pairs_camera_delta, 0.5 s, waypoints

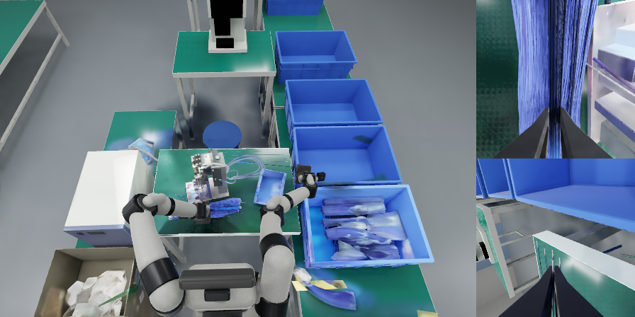R 328 51 1405, 4 -36 93, -8 93 36, 1. L -167 256 1303, -3 9 100, -6 -99 9, 10. Camera 1288, 0 -53 -85

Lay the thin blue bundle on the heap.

R: position x=+0 y=-10 z=-8 rotation rx=+0.5 ry=-0.3 rz=-2.5 grip=-1 | L: position x=+0 y=-3 z=+1 rotation rx=+0.3 ry=-0.1 rz=+0.1 grip=+13
